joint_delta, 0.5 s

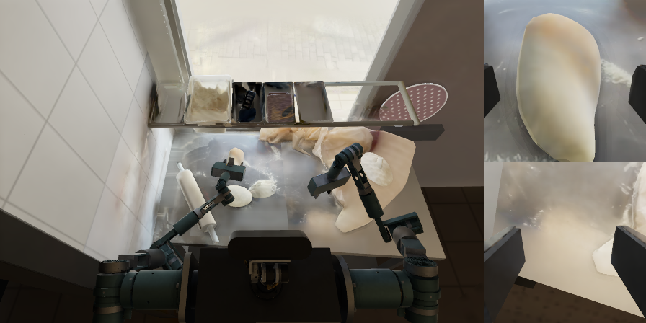R joints -56 70 68 -108 37 127 14, 425 -278 194, 3 2 -100, 34 -94 -1, 55. L joints -107 -96 138 -71 30 49 -51, 663 111 58, 77 -16 -62, -21 -98 -1, 80. Camera -110 39 1322, 53 2 -85, 0 -100 -2

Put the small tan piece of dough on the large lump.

R500500500500500500500501 L496493491547522457475500
